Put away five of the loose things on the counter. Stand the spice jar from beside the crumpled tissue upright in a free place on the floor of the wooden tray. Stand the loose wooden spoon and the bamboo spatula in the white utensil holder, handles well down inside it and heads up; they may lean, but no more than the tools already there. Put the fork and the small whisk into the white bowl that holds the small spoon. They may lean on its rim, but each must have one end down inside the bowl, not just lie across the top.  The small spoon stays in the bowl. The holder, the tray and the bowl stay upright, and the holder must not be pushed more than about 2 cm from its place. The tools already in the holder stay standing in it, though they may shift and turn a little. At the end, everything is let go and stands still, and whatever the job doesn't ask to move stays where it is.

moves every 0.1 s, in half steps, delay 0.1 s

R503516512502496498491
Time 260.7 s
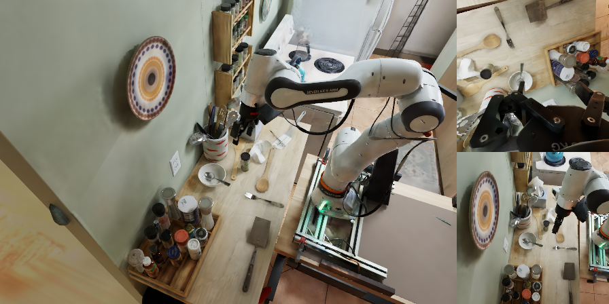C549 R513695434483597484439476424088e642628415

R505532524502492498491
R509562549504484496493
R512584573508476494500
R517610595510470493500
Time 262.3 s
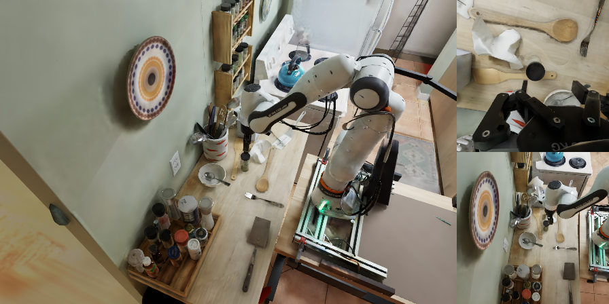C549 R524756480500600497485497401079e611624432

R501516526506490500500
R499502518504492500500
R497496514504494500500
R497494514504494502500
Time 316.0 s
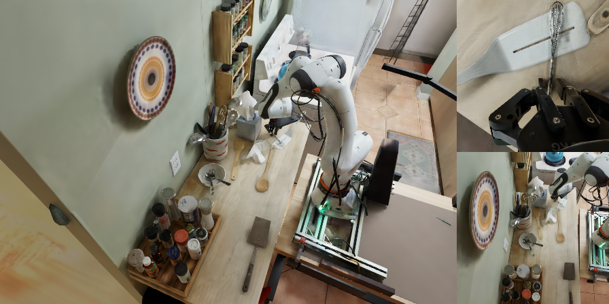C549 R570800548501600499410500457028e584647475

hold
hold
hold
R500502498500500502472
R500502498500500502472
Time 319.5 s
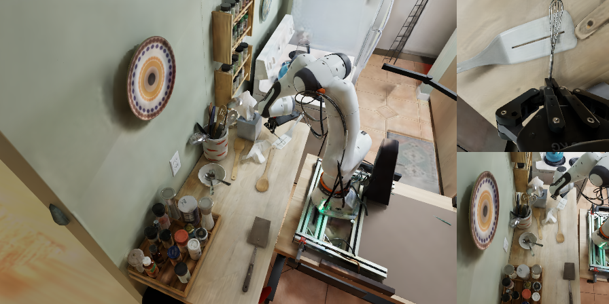C549 R565788543502600503418503443006e588639465

R423378341510434503494
R415388341510432505494
R400412348512434507494
R390432356512436507494
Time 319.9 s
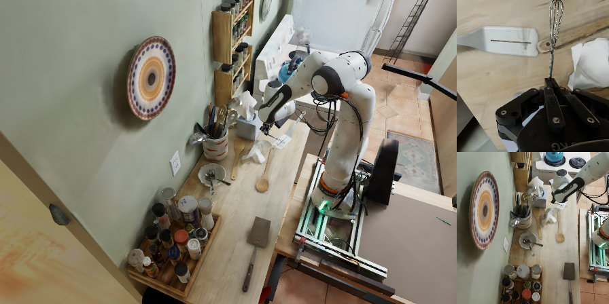C549 R552775522499600506443505418006e597629450

R379456365512438509494
R373472375514438509494
R368482382513438511494
R368486386513436511494
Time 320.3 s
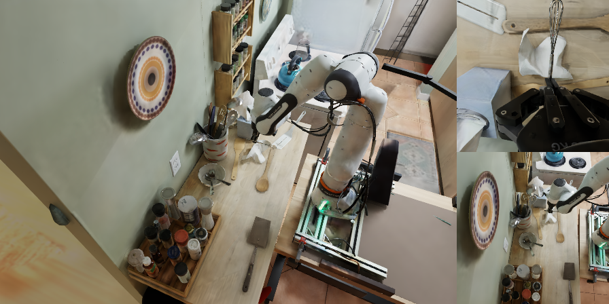C549 R532771502493599509471507405006e599627442

R366488390511434511494
R364490392511434511494
R360492394511436513494
R352494395509436513494
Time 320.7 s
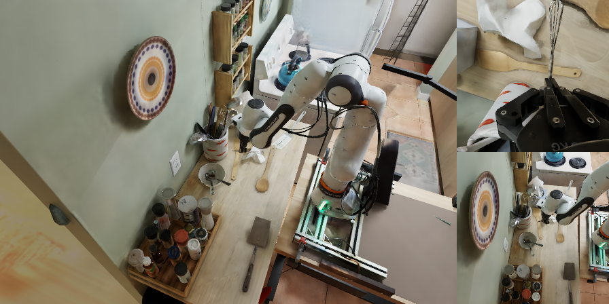C549 R513771484485598510503511401006e595628439

R348496395507436512494
R344496397505436512494
R342496399505438514494
R340498399503438514494
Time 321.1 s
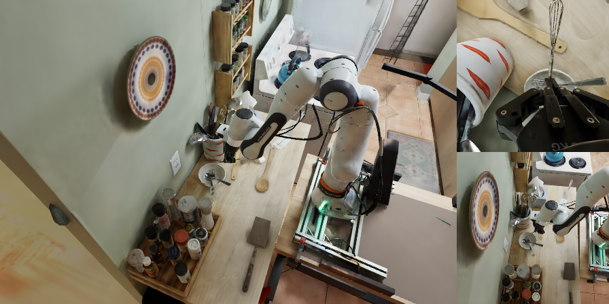C549 R493771467477597506534514407006e587630438

R347498409503442514494
R354496418501446512494
R379496443501456510494
R400494460500466508494
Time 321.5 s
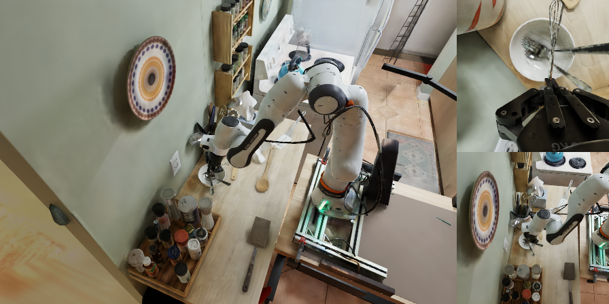C549 R474771453471596500558517420006e578635439

R433494480500480506494
R458490492500488504494
R474488497500494502494
R482484497
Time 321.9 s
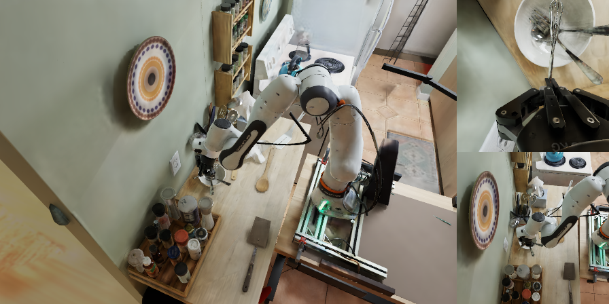C549 R467772451469595497563518425006e573638441

R484482495
R486484493
R490486493
R496490496
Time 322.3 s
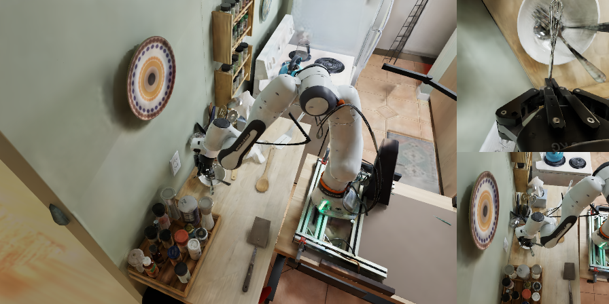C549 R465771450468595497564519425006e573638441

R500494500
R502496500
R504498500
R504498500
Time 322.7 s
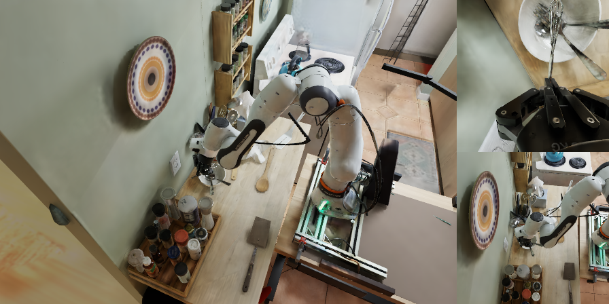C549 R465770450469595497564519426006e573638441

R504498500
R504498500
R504496500
R504498500
R504498500
R504498500
R504498500
R506516498
R510532497
R508556496
R502576498
R494578500
R488574501
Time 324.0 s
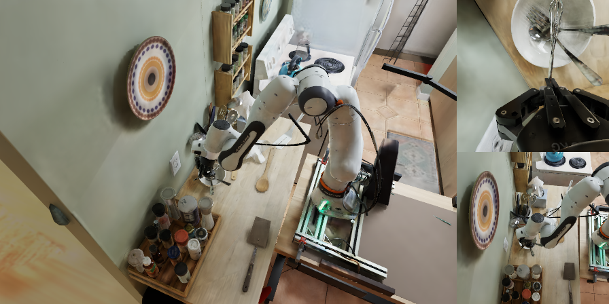C549 R468777449471596496564517425006e571640442

R486554503
R484534505504498506494
R480520507504498506494
R480514507504498506494
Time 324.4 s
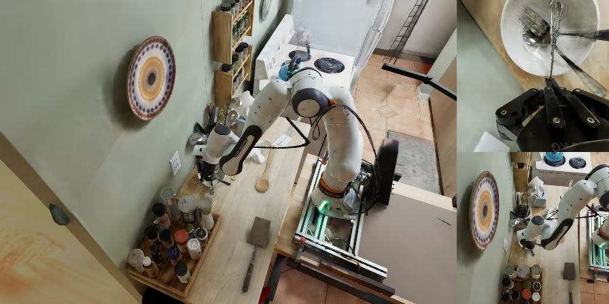C549 R469782449471596495564516425006e568642444

R480512507504498504494
R482512507504498504494
R484512505
R488512503
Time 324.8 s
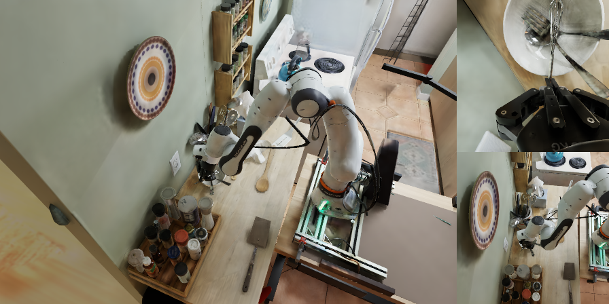C549 R467783450469595496565518426006e567643444

R492508500
R494504500
hold
hold
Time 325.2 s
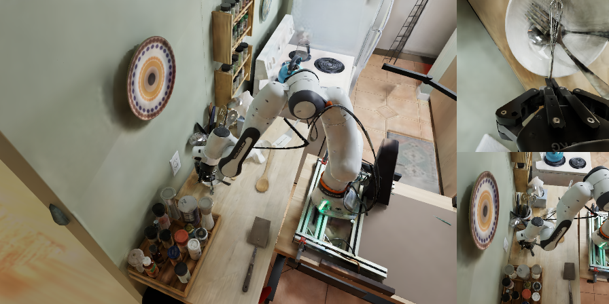C549 R466784450469595497565519427006e565644444

R502496500
R504498498
R504498498
R504498498
R504498498
R504498498
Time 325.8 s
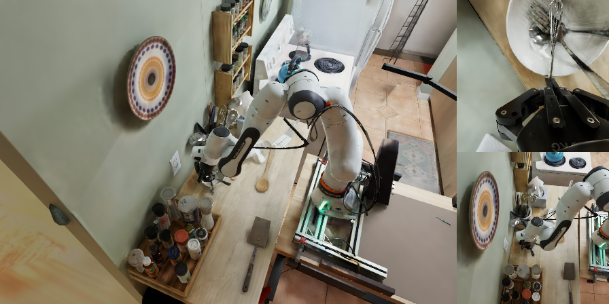C549 R466784450469595497565519426006e565645444

R504498498
R504498500500500500526
R504498500500500500526
R504498500500500500525
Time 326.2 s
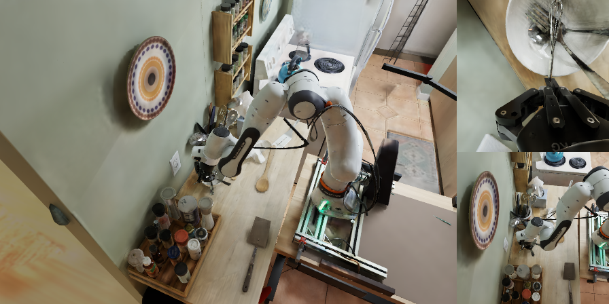C549 R466784450469595497565519426016e565645444

R504498500500500500515
R504498500500500500506
R504498500
R504498500
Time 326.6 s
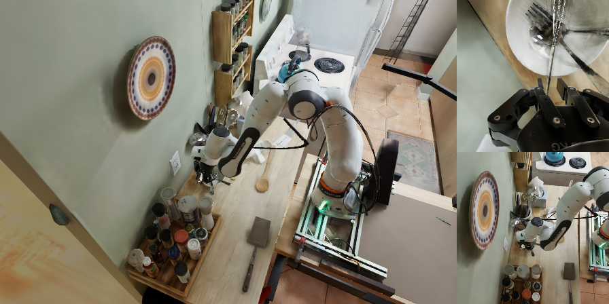C549 R466784450469595497565519426032e565644444

R504498500
R504498500
R504498500
R502496500
hold
R506482500
R512466501
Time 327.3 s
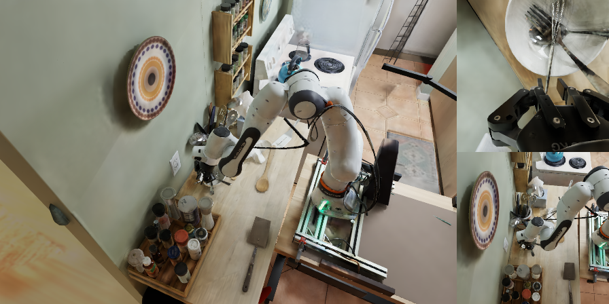C549 R466783450469595497565519426032e567643443

R526444503500500498500
R538426502502498494500
R560430507507492484500
R576436508511488477500
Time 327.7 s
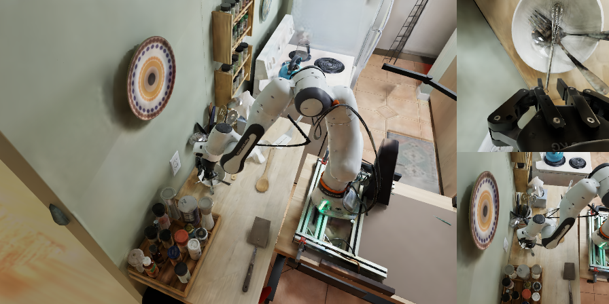C549 R469775451470595498565520427032e572639442

R605462516520482469500
R629482521526480461500
R651506523532476458500
R663518521537474454500
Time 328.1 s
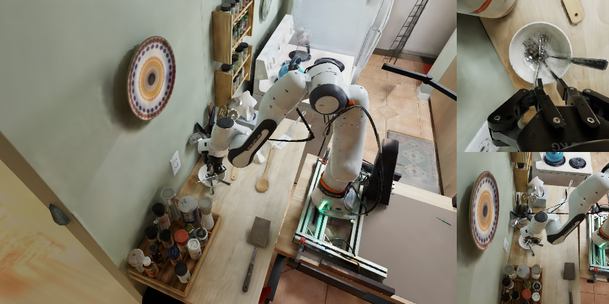C549 R486772455486599508576516437032e581633438

R667524524541474454500
R667526524543476456500
R663526525544476458500
R661526525544476460500
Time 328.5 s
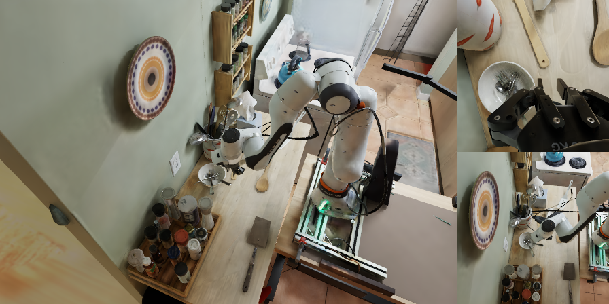C549 R512777459507595529587508451032e587630434

R657526527546478465500
R653524527548478467500
R637520526546480471500
R621518523543482476500
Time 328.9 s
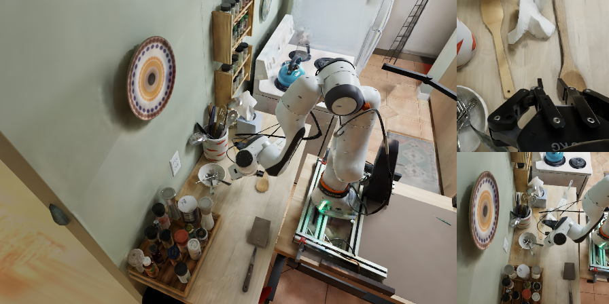C549 R537782463520583552593502462032e588629432

R589512517535486482500
R565512514527488488500
R532508508517492491500
R510506503510496495500
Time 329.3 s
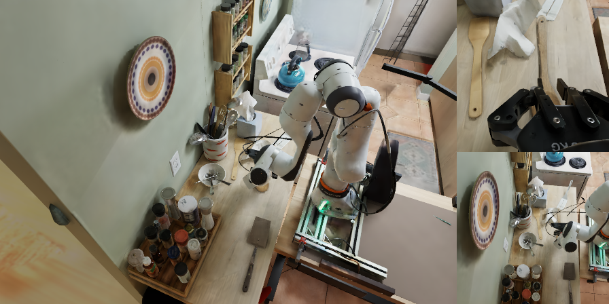C549 R551784465522573565595500468032e588629431

R494504502506498496500
R490504499
R488504499
R488504499
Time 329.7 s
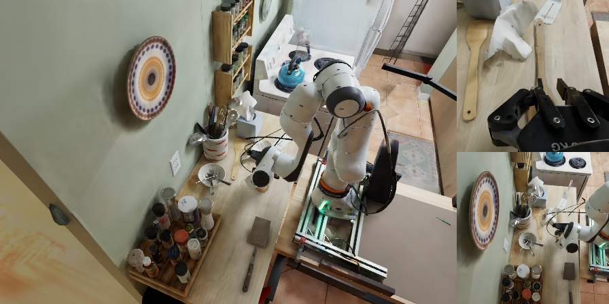C549 R552784466522572566595500469032e587629430

R488506497
R488506499
R490506499
R494504502
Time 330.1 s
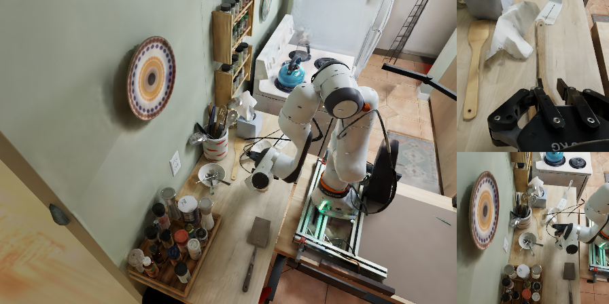C549 R551784465522571567595499469032e586630430

hold
hold
hold
hold
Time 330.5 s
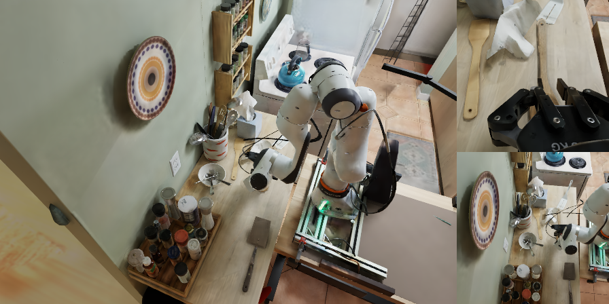C549 R550785465522571567595499469032e584631431

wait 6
R507508512500502500508
R511520525500502500508
R520538541500504500506
R527556554
R527566550496504498500
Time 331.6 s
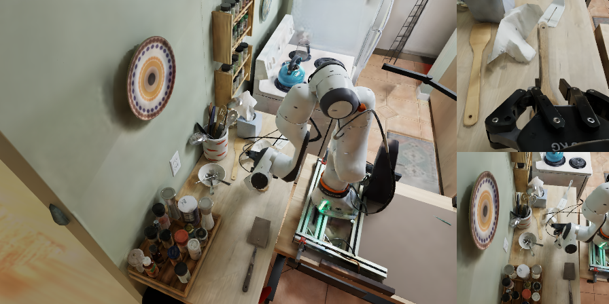C549 R551786471522569569595501469040e582632432

R524568541494504498500
R512558527492504500500
R505548516492502500500
R500538508494502500500
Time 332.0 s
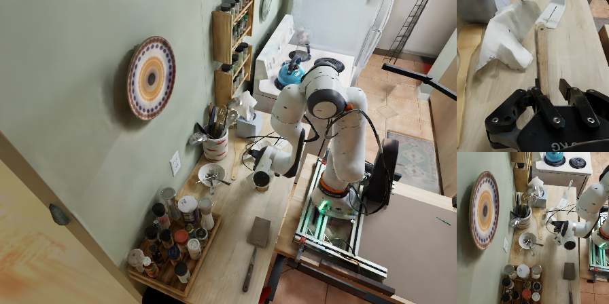C549 R555793477523569569595500469040e577635436

R500532506494502500500
R500528504494502502500
R500526504494502502500
R500524502494502502500
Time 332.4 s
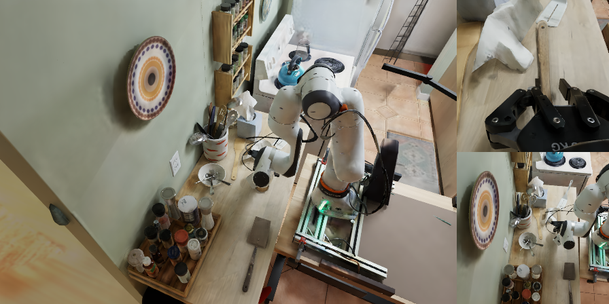C549 R555794478523569569595500469040e574637436

R500522498492502500500
R500520496492502500500
R500518496492502500500
R500518496492502500500
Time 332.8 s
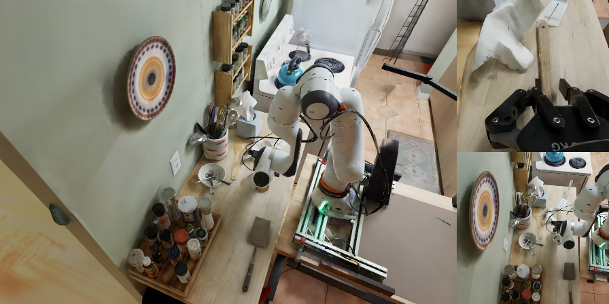C549 R555795478523569569595500469040e573637437

R500516498
R500510500
R500506500
hold
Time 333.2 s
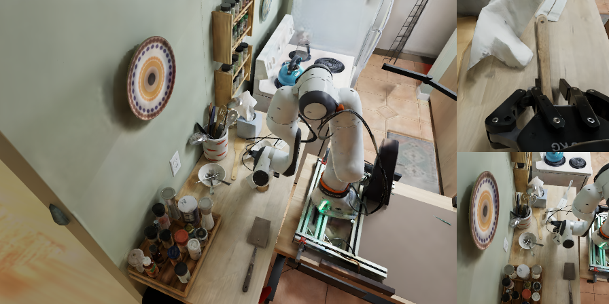C549 R555797478524571567594499467040e573638438

hold
hold
hold
hold
hold
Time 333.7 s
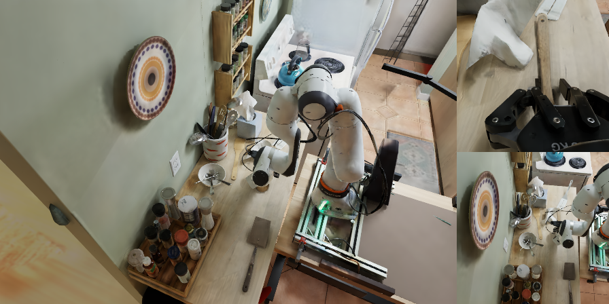C549 R555798478524571566595499468040e572638438

hold
hold
hold
hold
R500496500502500500460
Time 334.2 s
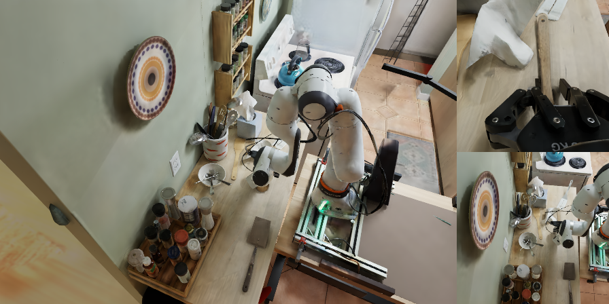C549 R555798478523571566595499468040e572638438

R500496500502500500460
R500496500502500500463
R500496500502500500473
R500498500502500500479
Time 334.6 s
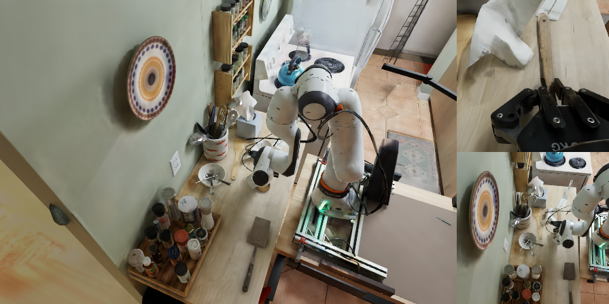C549 R555798478523571566595499468021e572638438

R500498500502500500479
R500498500502500500479
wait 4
R500484502
R500470500
R508452496498512502490
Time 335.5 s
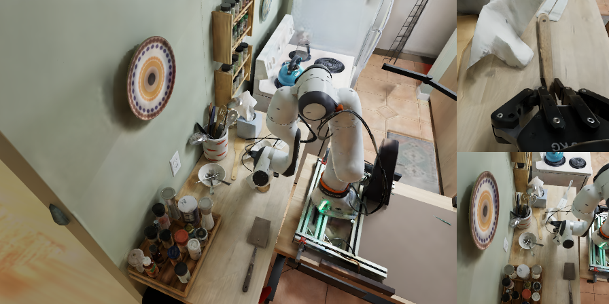C549 R554797478523570567595499468021e574637437

R521434491494520502490
R541428482488540501490
R557426477484556503490
R565430476480572507490
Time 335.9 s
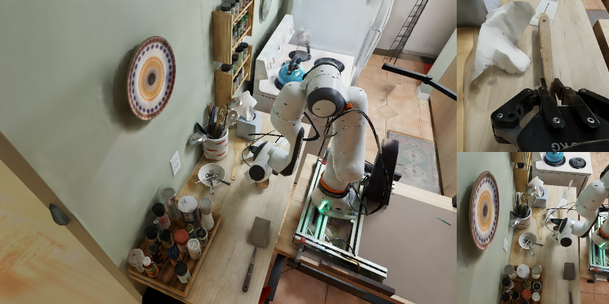C549 R557789477533573560588499453021e582633436

R567434476475580511490
R553436481475578515490
R539436488477574519490
R510430499479564523490
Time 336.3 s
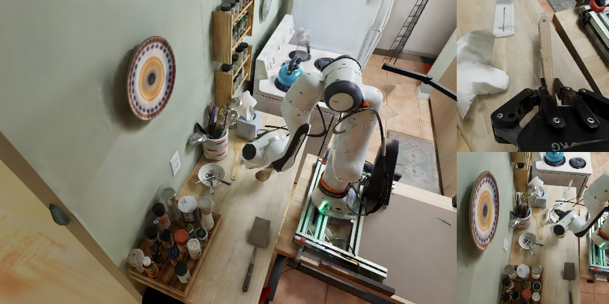C549 R564780474548580535562497422021e595627436

R488424507481556525490
R451410521482548531490
R422396534482544535490
R401380542484546539490
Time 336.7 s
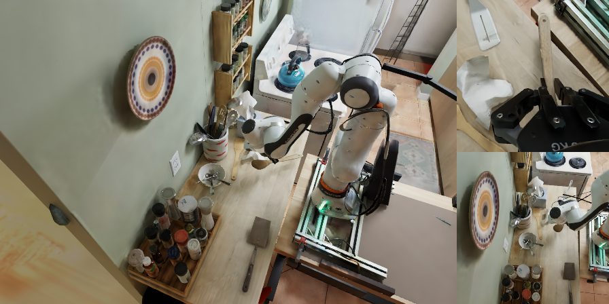C549 R558769476543589515539497408021e607624434

R393372546486552543490
R397370546489562547490
R405372543491568550490
R409372543495574550490
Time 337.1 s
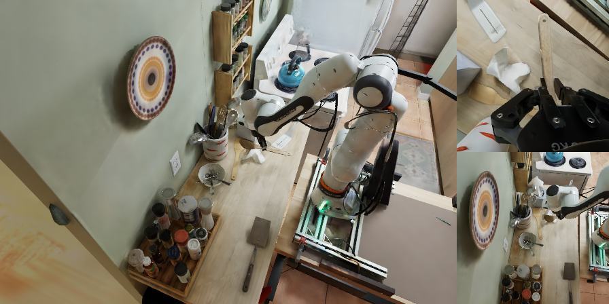C549 R542751482522598501513498401021e617624432

R407370543499578550490
R401368544505578550490
R393368548509576551490
R389370552517578551490
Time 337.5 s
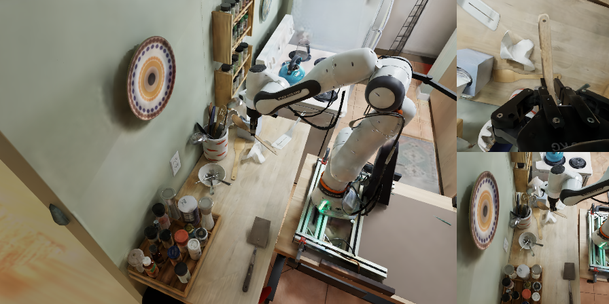C549 R527731489496600500477499403021e625624429

R387372554521578551490
R387374554525580550490
R389378556529580546490
R394394560534576540490
